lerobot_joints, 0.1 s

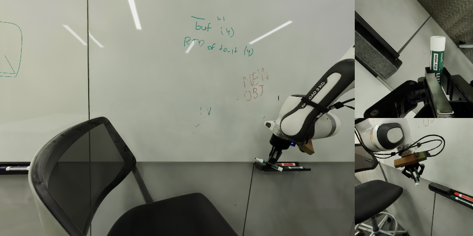R joints 2 13 -13 -138 -6 171 -40, 566 -112 89, 31 -12 -94, -54 80 -27, 18. Camera 109 550 369, 93 -34 -13, -33 -94 7
{"j1.pos": 2.2, "j2.pos": 12.8, "j3.pos": -13.2, "j4.pos": -138.4, "j5.pos": -6.2, "j6.pos": 170.7, "j7.pos": -39.8, "grip.pos": 20}

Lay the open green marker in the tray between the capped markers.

{"j1.pos": -10.5, "j2.pos": 14.0, "j3.pos": -4.3, "j4.pos": -136.9, "j5.pos": -0.2, "j6.pos": 175.6, "j7.pos": -57.8, "grip.pos": 0}
